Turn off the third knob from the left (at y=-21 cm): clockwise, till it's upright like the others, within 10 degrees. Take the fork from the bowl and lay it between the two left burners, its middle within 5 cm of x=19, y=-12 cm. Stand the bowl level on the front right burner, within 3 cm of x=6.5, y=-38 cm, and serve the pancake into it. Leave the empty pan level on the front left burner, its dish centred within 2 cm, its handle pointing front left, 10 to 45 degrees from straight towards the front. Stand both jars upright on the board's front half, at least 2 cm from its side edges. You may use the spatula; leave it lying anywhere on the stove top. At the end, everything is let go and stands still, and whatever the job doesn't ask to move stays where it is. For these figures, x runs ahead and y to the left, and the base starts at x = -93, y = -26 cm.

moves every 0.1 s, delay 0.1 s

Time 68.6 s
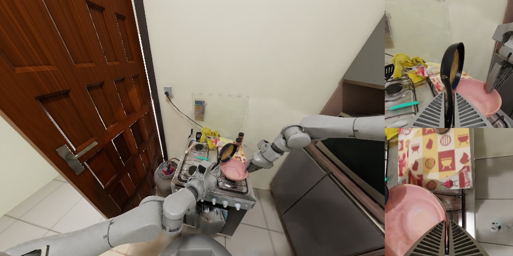C532 R583647361477595520594528480004e630529275 L534622354555533577582497443013e404588266 E500533

L501501498505500503490
L501501498504500502490
L501499498503500501490
L501499498503499501490
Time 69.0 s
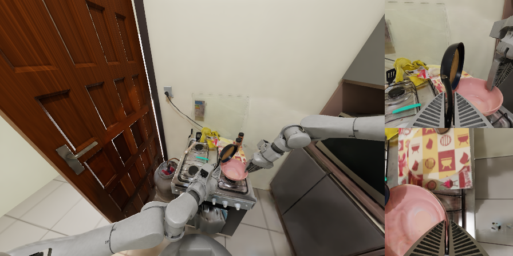C532 R583647361477595520594528480004e630529275 L535623353554531579582504443013e405589266 E500533

L501500498504499502490
L502501498504500502490
L501500498504500502490
L501499498504499502490
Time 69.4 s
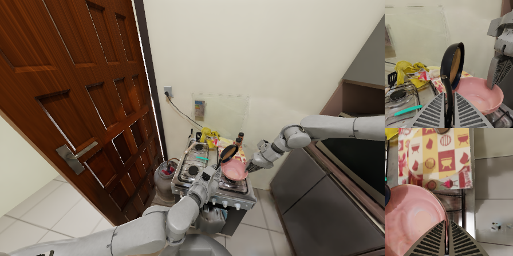C532 R583647361477595520594528480004e630529275 L535624352553528580582510443013e407590266 E500533

L501499499504499501490
L501500498504500502490
L501501498504500502490
L501501498503500502490e504506493
